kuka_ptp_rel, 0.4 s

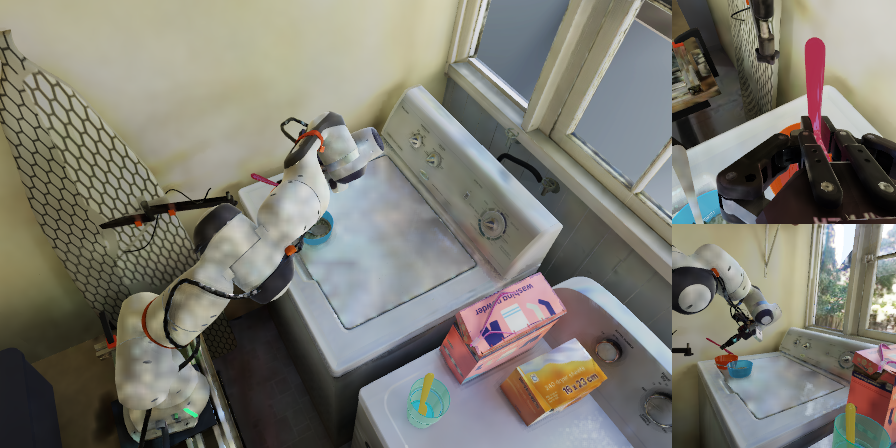R joints -14 42 47 -84 16 88 58, 469 363 114, -68 42 -60, 51 86 3, 16. Camera 187 -542 1178, 27 53 -80, 89 -46 0

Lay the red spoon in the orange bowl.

PTP_REL {A1 -0.01, A2 0.25, A3 0.06, A4 0.04, A5 0.07, A6 0.04, A7 -0.03}
GRIP(0.2)
